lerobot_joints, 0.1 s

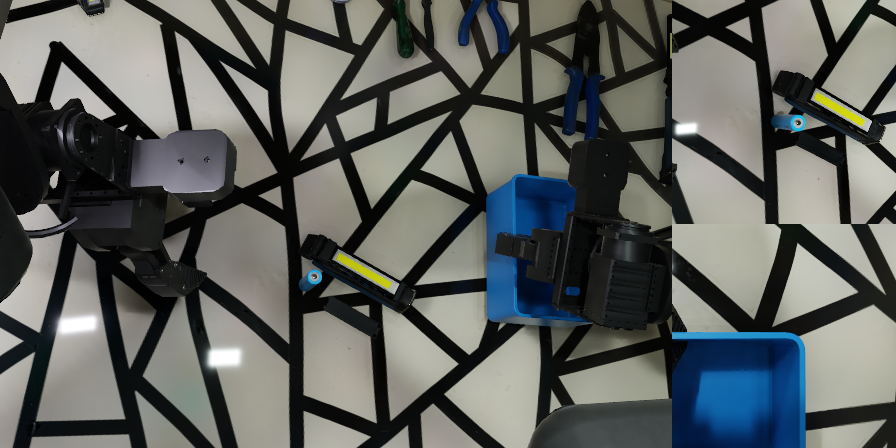R joints -31 -69 62 -141 -121 11 -79, 308 -205 87, 31 -3 -95, -11 -99 0, 3. L joints -118 83 -126 -138 36 38 -53, 297 192 171, -3 -42 -90, -100 9 0, 70. Camera 150 204 853, 23 -22 -95, -5 -97 22
{"right_j1.pos": -31.3, "right_j2.pos": -69.1, "right_j3.pos": 62.0, "right_j4.pos": -141.3, "right_j5.pos": -121.4, "right_j6.pos": 10.7, "right_j7.pos": -79.5, "right_grip.pos": 3, "left_j1.pos": -118.5, "left_j2.pos": 83.2, "left_j3.pos": -126.2, "left_j4.pos": -137.8, "left_j5.pos": 36.4, "left_j6.pos": 37.6, "left_j7.pos": -53.2, "left_grip.pos": 65}

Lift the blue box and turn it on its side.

{"right_j1.pos": -31.4, "right_j2.pos": -69.6, "right_j3.pos": 61.8, "right_j4.pos": -141.5, "right_j5.pos": -121.5, "right_j6.pos": 10.7, "right_j7.pos": -79.1, "right_grip.pos": 0, "left_j1.pos": -118.5, "left_j2.pos": 83.2, "left_j3.pos": -126.2, "left_j4.pos": -137.8, "left_j5.pos": 36.4, "left_j6.pos": 37.6, "left_j7.pos": -53.2, "left_grip.pos": 65}
